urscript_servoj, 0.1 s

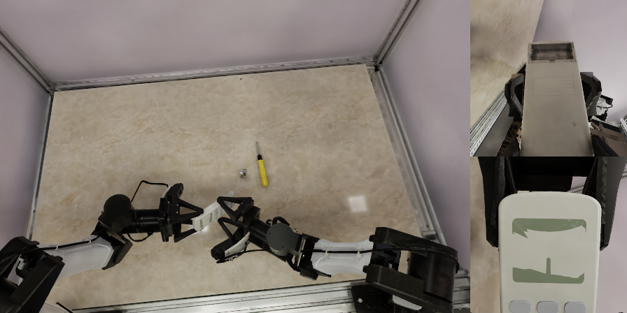R joints 64 108 38 60 11 -70, 236 17 122, 59 79 -17, 36 -7 93, 84. L joints -34 102 29 65 58 -104, 221 76 133, -4 -100 -8, 37 -9 93, 53. Camera 53 -12 896, 39 -2 -92, -9 -100 -2
servoj([1.1147, 1.8776, 0.6647, 1.0415, 0.1922, -1.2185]) # right
rq_move(18) # right
servoj([-0.5917, 1.7844, 0.5003, 1.1301, 1.0088, -1.8180]) # left
rq_move(104) # left

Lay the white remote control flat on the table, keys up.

servoj([1.1147, 1.8776, 0.6647, 1.0403, 0.1905, -1.2185]) # right
rq_move(26) # right
rq_move(143) # left
